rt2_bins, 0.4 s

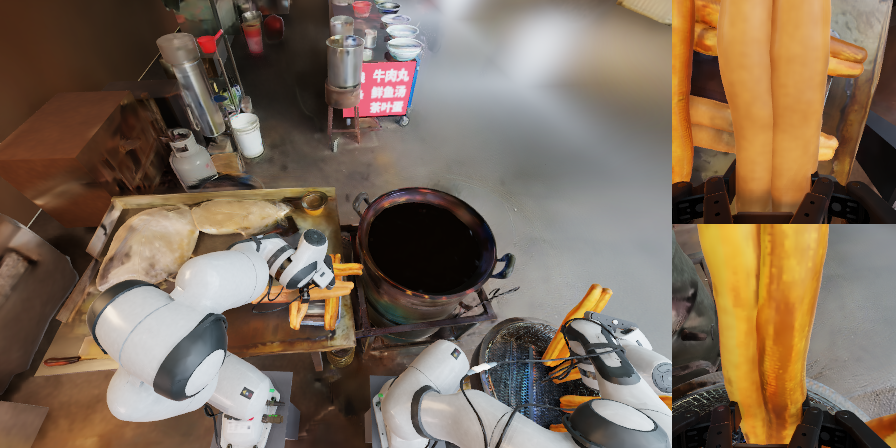R 230 -862 151, 57 -19 -80, -29 -96 2, 52. L 326 110 171, -4 20 -98, -98 -19 0, 62. Camera -120 -38 1156, 62 2 -78, 4 -100 0

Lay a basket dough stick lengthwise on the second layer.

0 124 140 166 136 155 136 105 129 105 109 127 130 100 80
